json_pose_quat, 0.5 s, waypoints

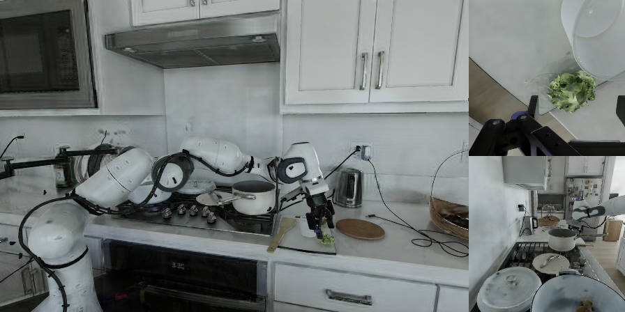R 791 -297 48, 17 -24 -96, 98 17 13, 80. Camera 52 -815 476, 54 83 -16, 84 -55 -1
{"arm": {"position": [0.791, -0.297, 0.048], "rotation": [0.141, 0.644, 0.751, -0.037], "gripper": 0.080}}

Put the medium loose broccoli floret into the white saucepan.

{"arm": {"position": [0.793, -0.299, 0.028], "rotation": [0.145, 0.647, 0.748, -0.033], "gripper": 0.025}}
